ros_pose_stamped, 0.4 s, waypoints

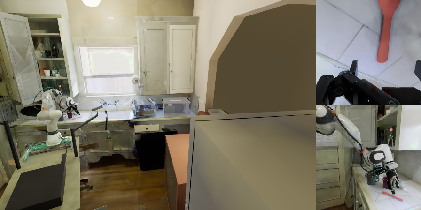R 654 -276 53, 12 -34 -93, 94 33 0, 88. Camera -2258 -447 1061, 88 -37 -31, -39 -92 0
pose: {position: {x: 0.6544, y: -0.2761, z: 0.0534}, orientation: {x: 0.569, y: 0.801, z: -0.105, w: 0.150}}
gripper: {position: 0.0882}

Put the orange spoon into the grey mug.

pose: {position: {x: 0.6591, y: -0.2828, z: 0.0394}, orientation: {x: 0.565, y: 0.805, z: -0.104, w: 0.149}}
gripper: {position: 0.0457}
